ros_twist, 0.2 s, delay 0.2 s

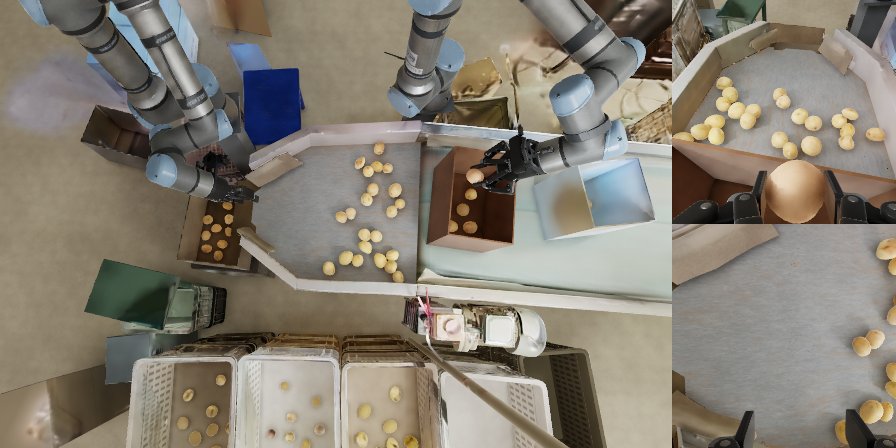R 354 -274 590, 10 53 -84, 16 83 54, 66. L 409 382 772, -6 -66 -75, -100 8 2, 44. Camera 687 -26 1725, -19 2 -98, 11 99 -1

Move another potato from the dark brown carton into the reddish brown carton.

right_twist: {linear: {x: -0.038, y: -0.234, z: -0.163}, angular: {x: -0.46, y: 0.11, z: -0.04}}
right_gripper: {position: 0.066}
left_twist: {linear: {x: 0.053, y: 0.270, z: -0.003}, angular: {x: 0.36, y: -0.01, z: 0.05}}
left_gripper: {position: 0.004}
